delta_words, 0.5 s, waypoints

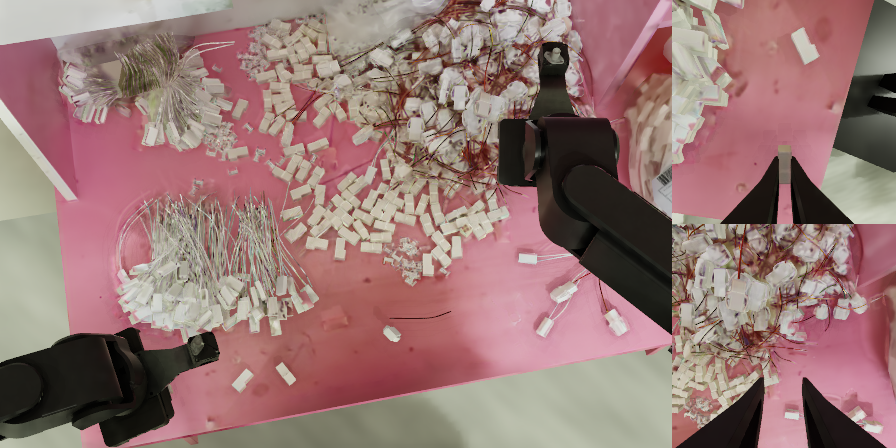R 211 940 402, 0 93 37, 100 1 -1, 29. L -192 1014 159, 21 97 8, 37 0 -93, 8. Camera 1053, 0 95 33, 100 0 0

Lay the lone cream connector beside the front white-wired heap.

R right 0 open 1 L left 11 down 16 near 1 ccw 1 tipleft 1 close 4
